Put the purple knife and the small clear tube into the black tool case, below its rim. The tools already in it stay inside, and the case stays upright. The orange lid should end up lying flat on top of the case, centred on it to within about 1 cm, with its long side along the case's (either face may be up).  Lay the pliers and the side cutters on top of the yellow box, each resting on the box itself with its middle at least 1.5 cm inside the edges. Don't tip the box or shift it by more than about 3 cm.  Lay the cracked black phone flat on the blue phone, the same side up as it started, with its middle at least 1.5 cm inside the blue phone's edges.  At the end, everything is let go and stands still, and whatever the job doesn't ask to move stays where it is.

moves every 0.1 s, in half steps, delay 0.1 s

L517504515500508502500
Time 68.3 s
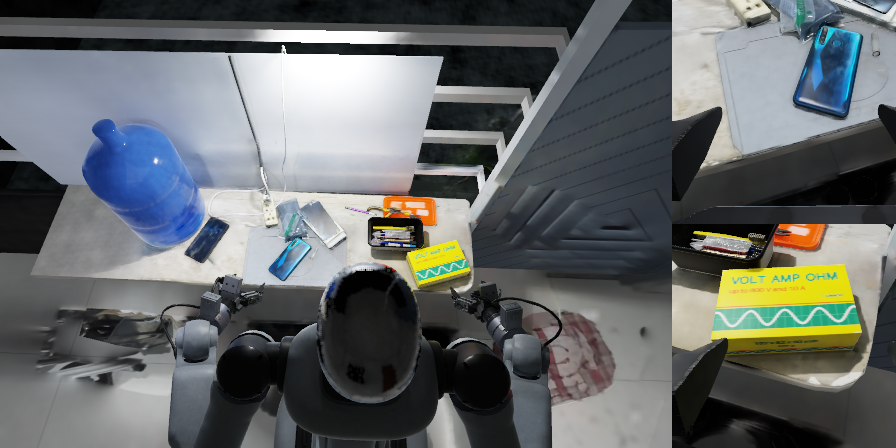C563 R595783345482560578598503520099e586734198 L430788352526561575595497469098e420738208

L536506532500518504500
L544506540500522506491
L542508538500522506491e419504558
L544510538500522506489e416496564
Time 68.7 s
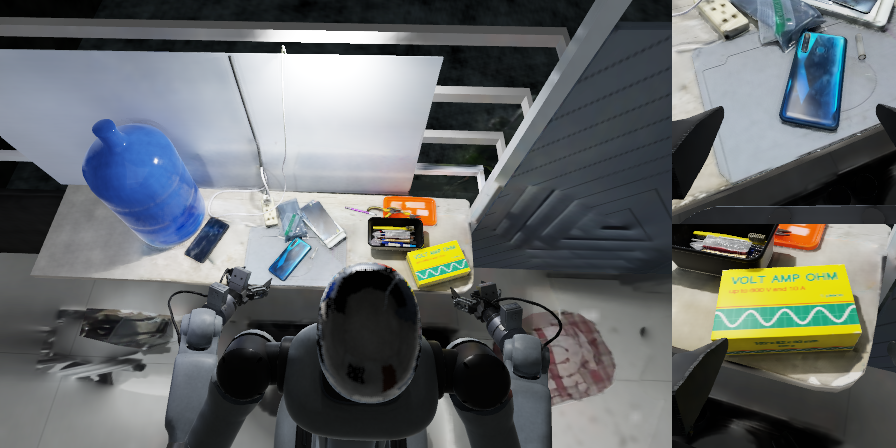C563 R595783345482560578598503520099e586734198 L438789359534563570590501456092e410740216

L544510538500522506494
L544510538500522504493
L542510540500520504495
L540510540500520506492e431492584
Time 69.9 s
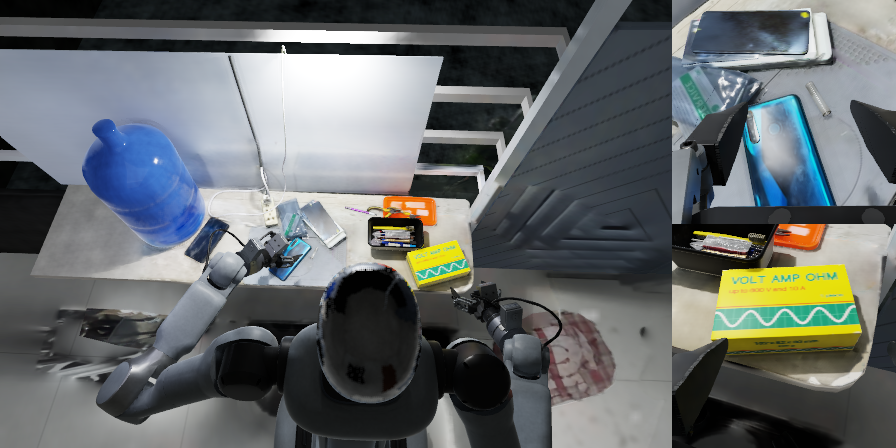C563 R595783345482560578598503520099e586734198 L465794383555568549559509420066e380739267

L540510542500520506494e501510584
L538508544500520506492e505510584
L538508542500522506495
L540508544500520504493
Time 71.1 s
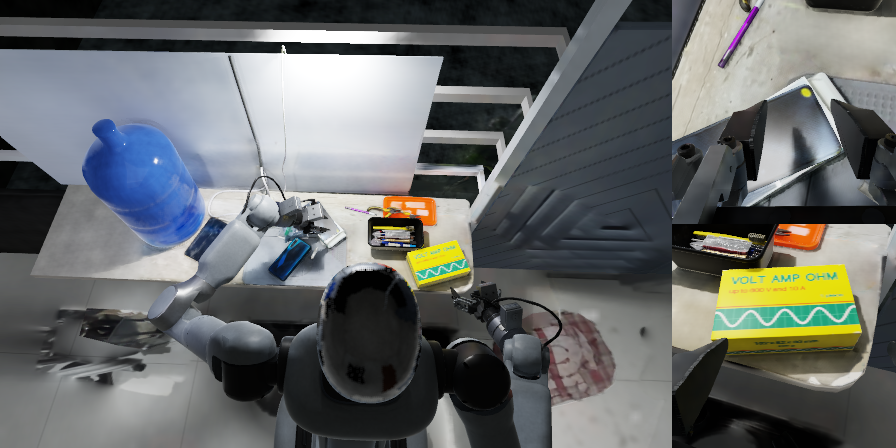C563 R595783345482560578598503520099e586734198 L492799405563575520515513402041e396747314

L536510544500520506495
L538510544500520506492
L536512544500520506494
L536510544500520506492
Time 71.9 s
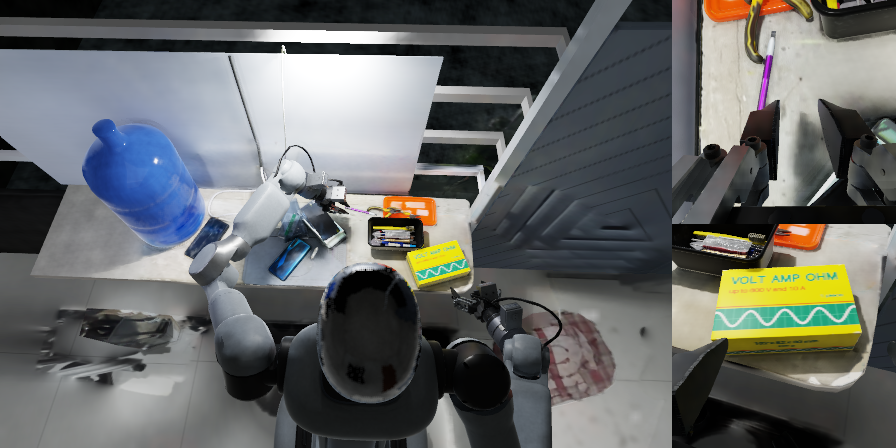C563 R595783345482560578598503520099e586734198 L509802420560580501485513402025e418742339

L507506518500506502500
L505506512500506502495
L507504512500506504495e517476523
L513502513500506502500e519474525
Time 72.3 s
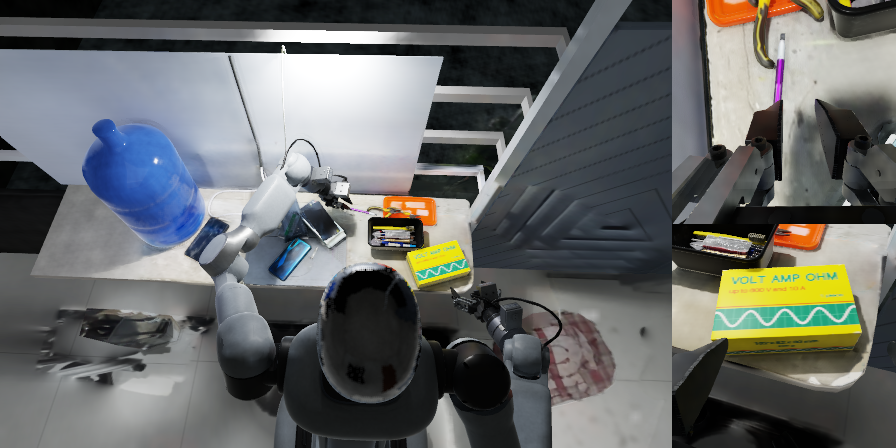C563 R595783345482560578598503520099e586734198 L511803423559581498480512403021e424739344

L507500514
L505504512500504502500
L507502510
L508500508500504502500
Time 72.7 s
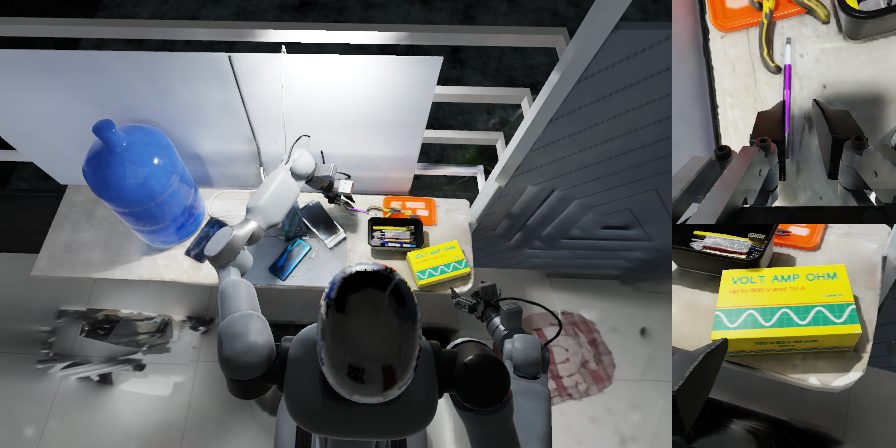C563 R595783345482560578598503520099e586734198 L514803425558581496477513404020e427736348

L504502508
L502502508e507480514
L500502504e501482510
L494500504
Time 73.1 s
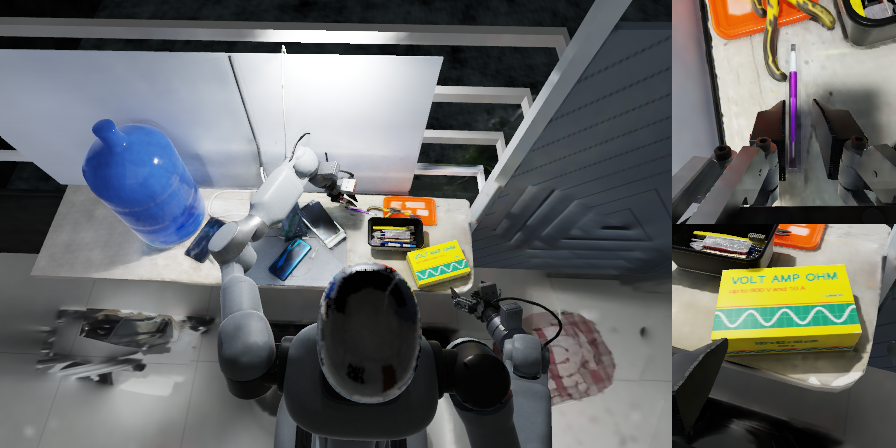C563 R595783345482560578598503520099e586734198 L515804426558582496475512404020e429734349

hold
hold
hold
hold
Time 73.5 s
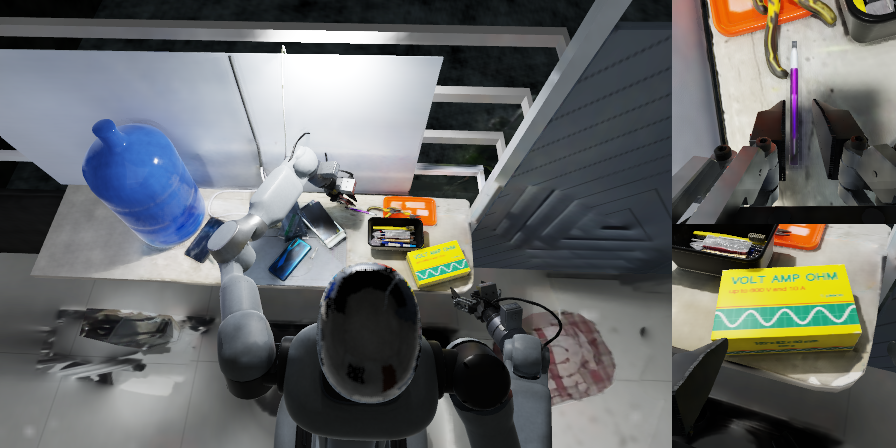C563 R595783345482560578598503520099e586734198 L514803426557582496475512404020e430734350

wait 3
L510516501500502500500
L520532501
L524542499
L520548499
L510550501
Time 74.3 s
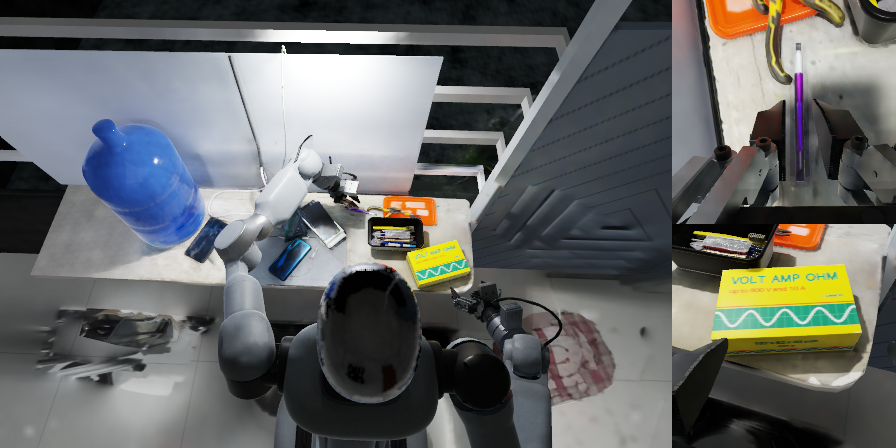C563 R595783345482560578598503520099e586734198 L518810427558582496475513404020e434735350

L504548500
L498542502
L498536500
L500522500498500502480
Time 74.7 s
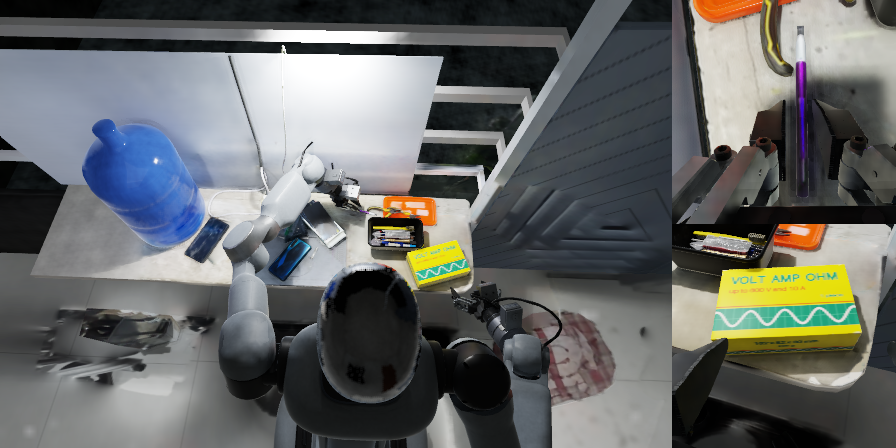C563 R595783345482560578598503520099e586734198 L519817428558582496475513404020e438736351

L498512498498500502480e502494504
L500502498500500500488e496494504
L498500500502500500494
L500500500500500500494
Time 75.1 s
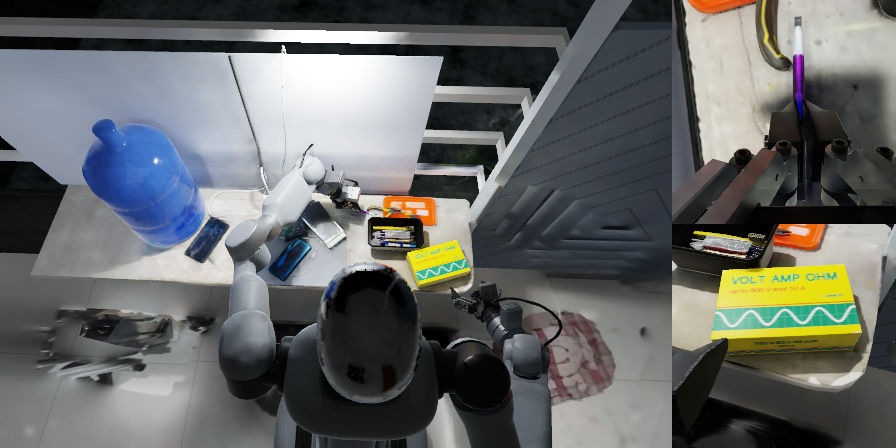C563 R595783345482560578598503520099e586734198 L519818428557582495475512404006e438736351

L504502498500500500494
L500466494
L499428490
L513408479500498498494
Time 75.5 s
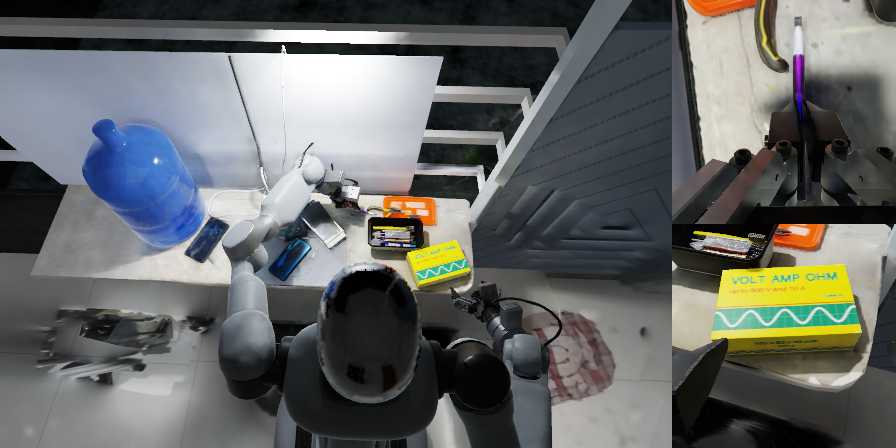C563 R595783345482560578598503520099e586734198 L517813427557582495476511404006e434735350

L534408466502496498494
L549424445502494498494
L558432437502492498494
L556446435500494498494
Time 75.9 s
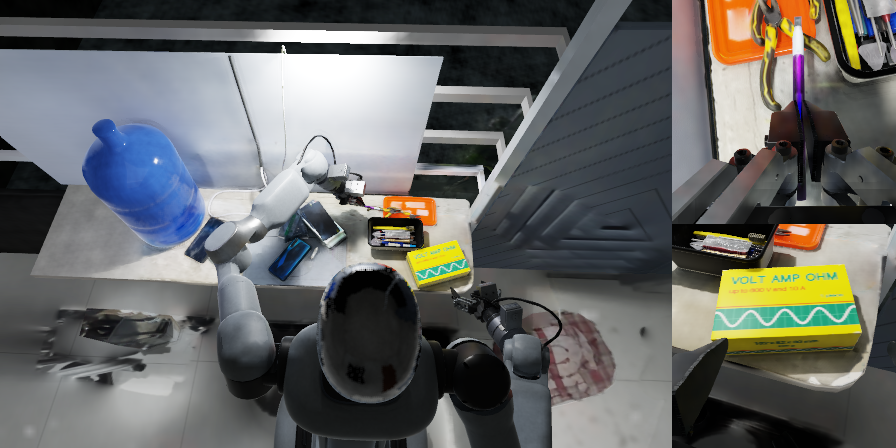C563 R595783345482560578598503520099e586734198 L524798419557582500483511402006e426734348

L553448441502494498494
L530470466
L513488483
hold
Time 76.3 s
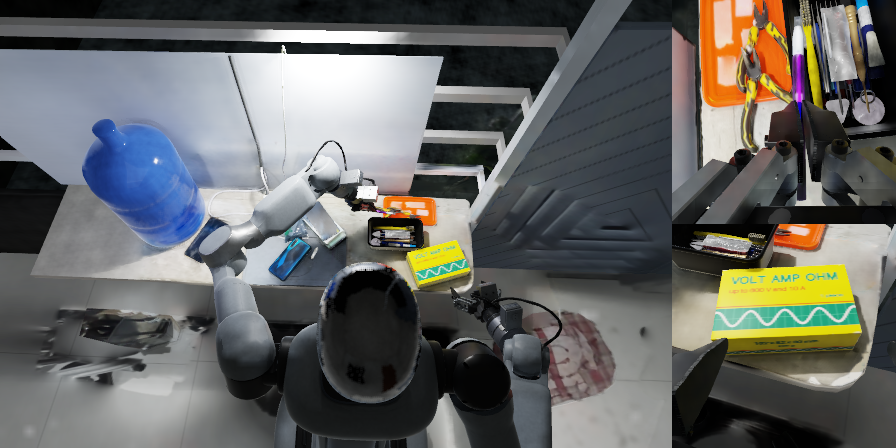C563 R595783345482560578598503520099e586734198 L531791411557582502485513402006e423735347

hold
hold
hold
L513510485496498500494
L524520471494496500494
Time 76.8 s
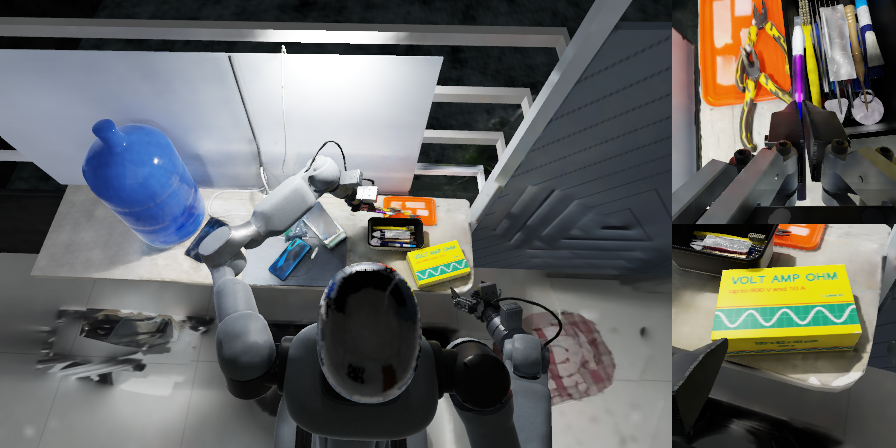C563 R595783345482560578598503520099e586734198 L531792411557582502487512402006e423736346

L534526462492496500494
L534526462492496502494
L532526462494496502494
L532526462494496500494
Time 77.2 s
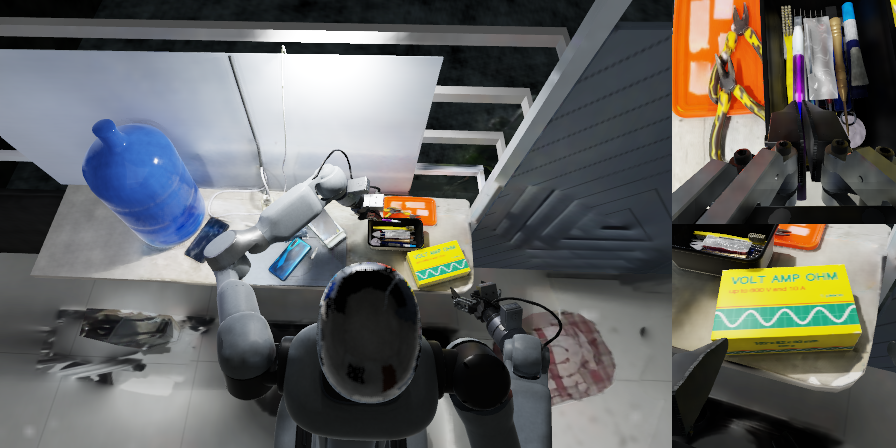C563 R595783345482560578598503520099e586734198 L537797404557582500491507401006e426740345

L532526462492498500494
L532524462492498500494
L532524464494496502494
L530526462494496502494
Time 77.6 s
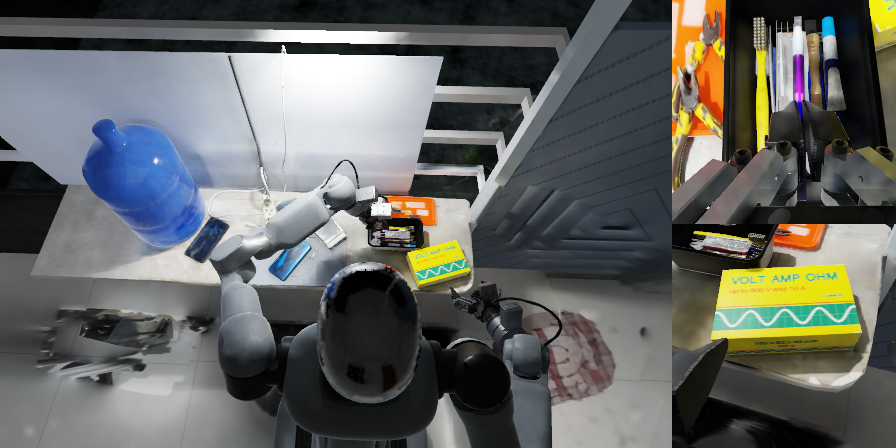C563 R595783345482560578598503520099e586734198 L543802397556583498494501400006e429744343

L528532467494498500494
L519540477496498500494e508510496
L509542488e504502498
L500536496
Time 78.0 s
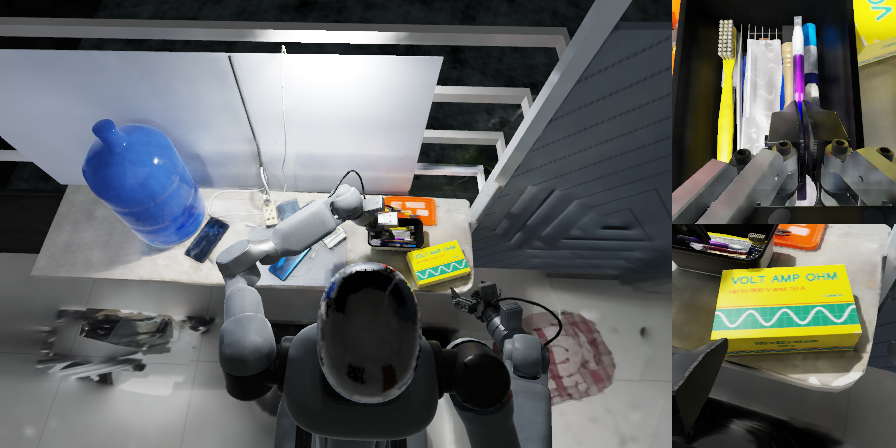C563 R595783345482560578598503520099e586734198 L547809392557582496495499400006e431747342

L500518502500500500514
L502508498500500500509
L502504498500500500506
hold
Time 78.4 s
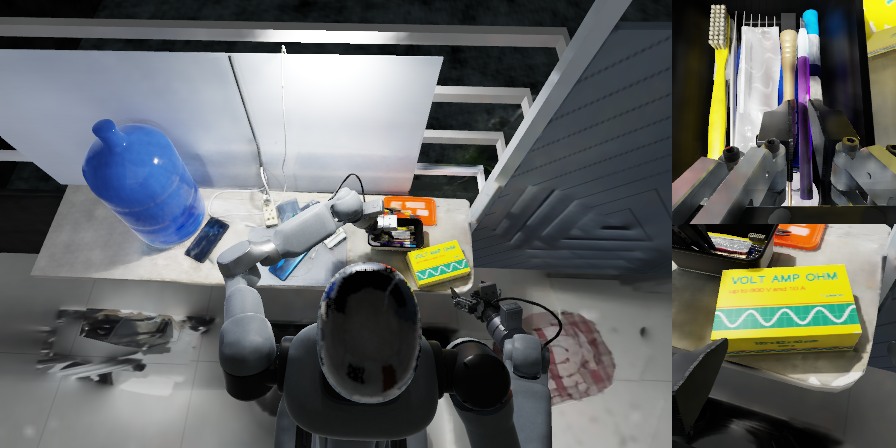C563 R595783345482560578598503520099e586734198 L547811392557582496496499400014e431747342

hold
hold
L490468497500496502500
L480436497502490502500
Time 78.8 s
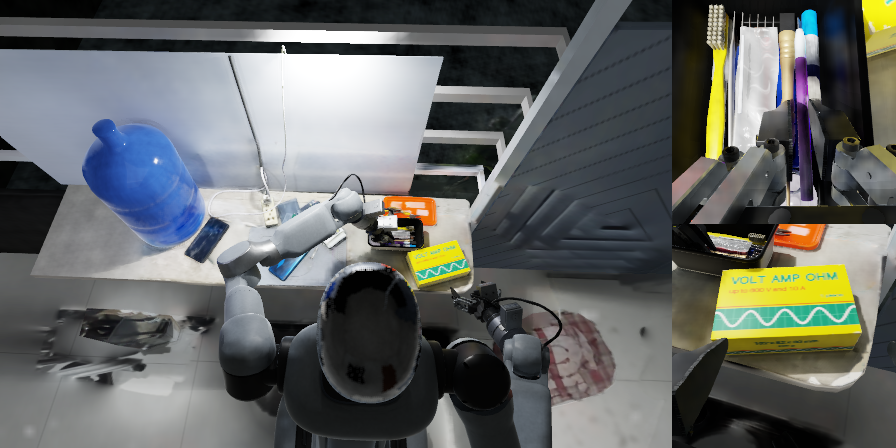C563 R595783345482560578598503520099e586734198 L546810391556583496497498400014e428742343

L466426498506480500500
L442444497508476504500
L429460484506472506500
L435456484508472506500e438382503
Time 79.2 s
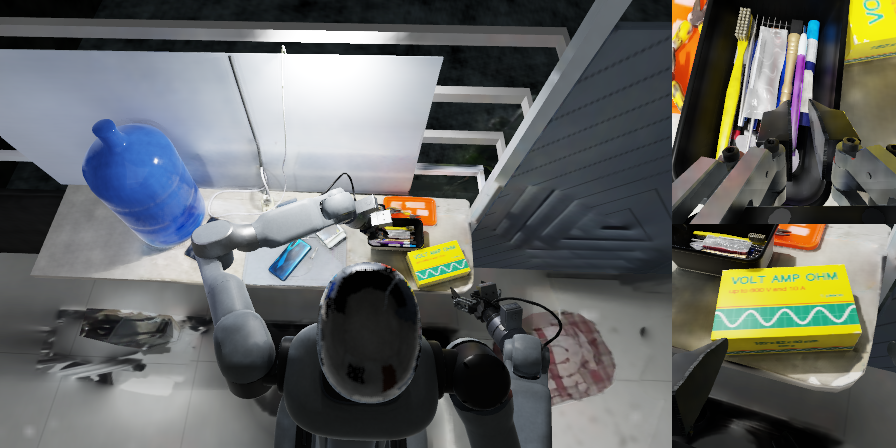C563 R595783345482560578598503520099e586734198 L537798392555583510517500401014e415722348

L447456479506476504500e454408495
L453456483506480504500
L473476488504490502500
L494490492
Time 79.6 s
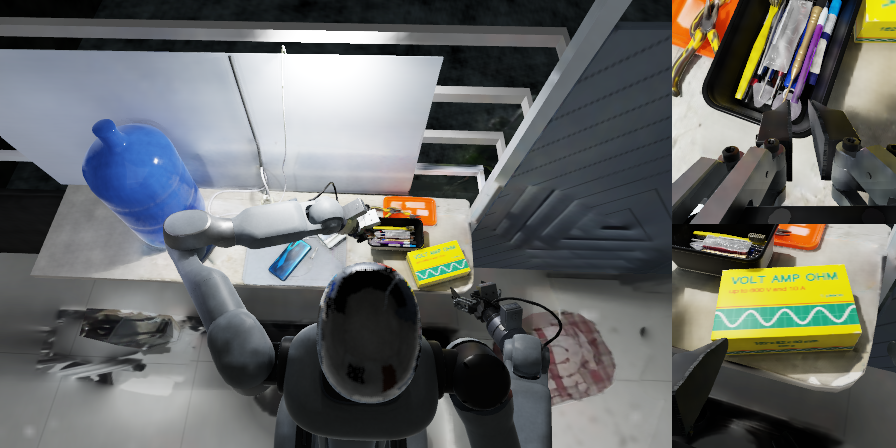C563 R595783345482560578598503520099e586734198 L528791389551584520531504405014e407708347

hold
hold
hold
L498500502e498498500
L496504500504496498500e494492498
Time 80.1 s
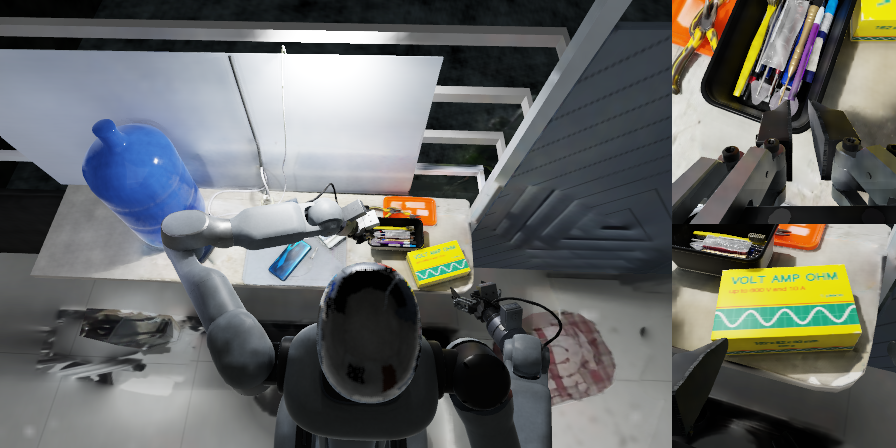C563 R595783345482560578598503520099e586734198 L528791389551584520531504405014e406706347

L490508497506490496500e490484495
L480514491506486496500e486476493
L469518488508482494500e482470491
L455520486508476494500e479466489
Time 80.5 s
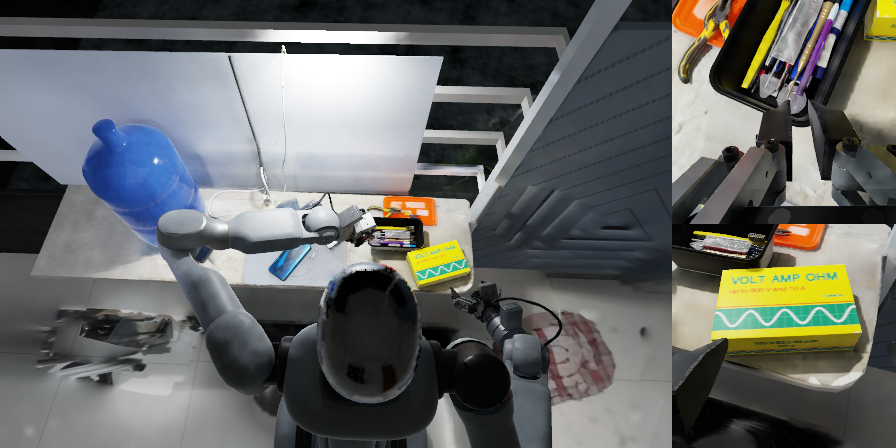C563 R595783345482560578598503520099e586734198 L524793389551580531541508409014e403702346

L435524482506468498500e479464487
L419526482504462500500e479464485
L399528476502458502500e479464483
L383528474500456504500e479464481
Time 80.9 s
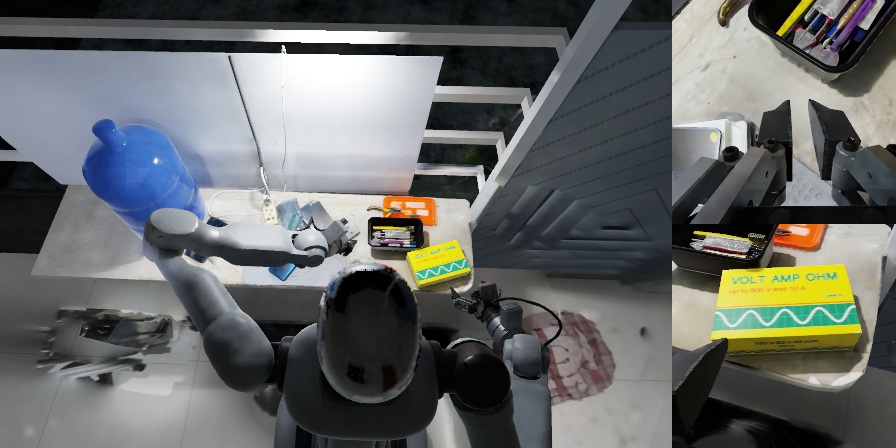C563 R595783345482560578598503520099e586734198 L507798387541578547565511425014e399696343

L378524467500454508500e479468481
L378522463497456510500e483474483
L392518460495464510500e485476485
L412512467498472508500e489482487
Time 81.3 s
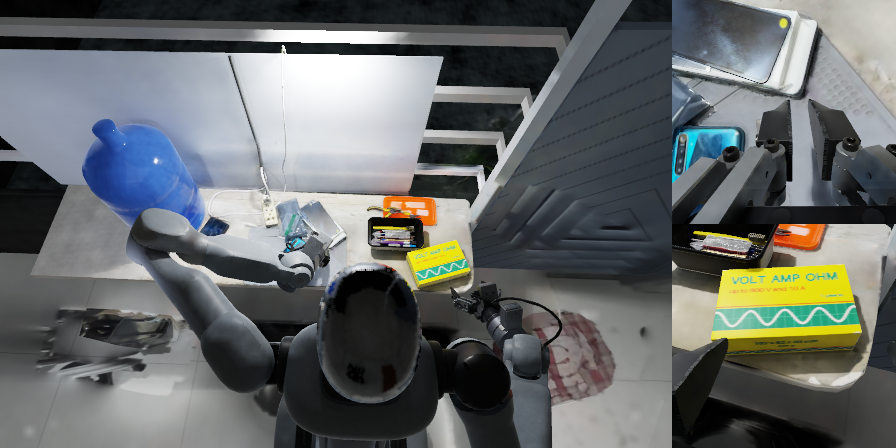C563 R595783345482560578598503520099e586734198 L481803381519581556585515449014e395690339

L449506477498482506500e494490494
L481502487498492502500e498498498
hold
hold
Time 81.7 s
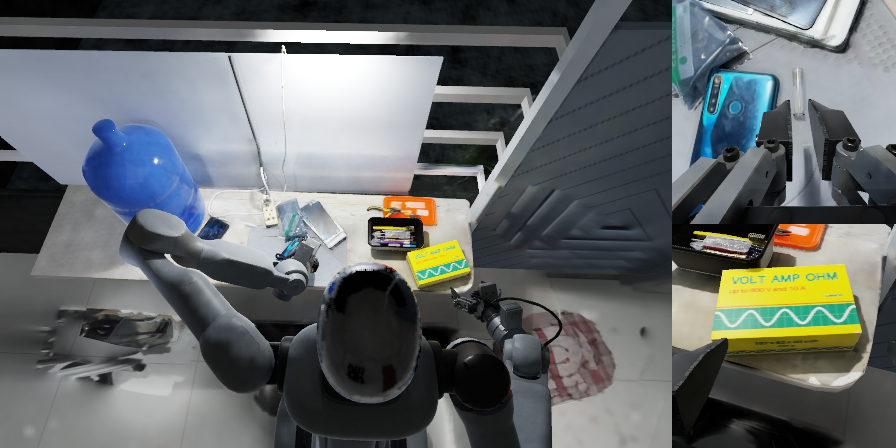C563 R595783345482560578598503520099e586734198 L475804378513582556588517456014e393688337

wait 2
L503512516495504490500
L506522532489506479500
L494532542491502481500
L494540536493502486500
